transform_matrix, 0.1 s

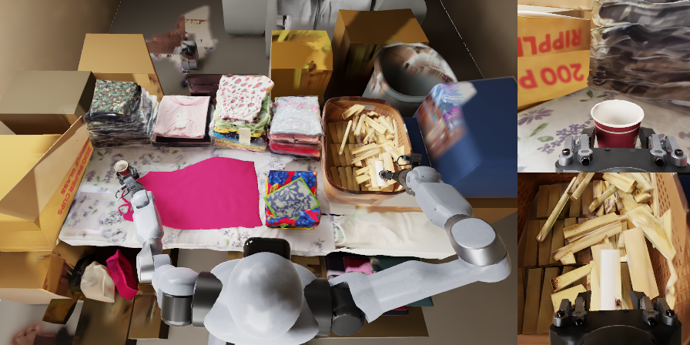R 569 -529 223, 56 -1 -83, -1 -100 0, 53. L 645 722 29, 72 62 -30, 65 -76 0, 56. Camera -94 18 1323, 50 1 -86, 4 -100 2
right matrix: 0.828 -0.010 0.561 0.569 -0.007 -1.000 -0.007 -0.529 0.561 0.002 -0.828 0.223; gripper: 0.053
left matrix: 0.225 0.652 0.724 0.645 0.192 -0.758 0.623 0.722 0.955 -0.001 -0.296 0.029; gripper: 0.056

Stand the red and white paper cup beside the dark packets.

right matrix: 0.828 -0.009 0.561 0.569 -0.006 -1.000 -0.007 -0.529 0.561 0.003 -0.828 0.223; gripper: 0.052
left matrix: 0.224 0.653 0.724 0.645 0.193 -0.757 0.624 0.722 0.955 0.000 -0.296 0.029; gripper: 0.049
